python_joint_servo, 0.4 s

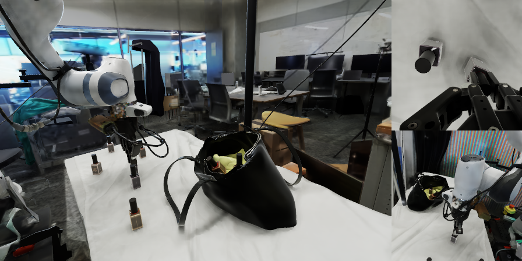R joints -39 20 61 -134 -27 142 32, 468 202 67, 0 1 -100, -17 99 1, 17. Camera 322 -469 389, 50 80 -32, 84 -55 -5
arm.servo_j([-0.686, 0.347, 1.070, -2.343, -0.476, 2.478, 0.552])
arm.gripper.move(0.017)

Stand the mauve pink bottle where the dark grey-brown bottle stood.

arm.servo_j([-0.666, 0.337, 1.056, -2.343, -0.474, 2.475, 0.551])
arm.gripper.move(0.000)
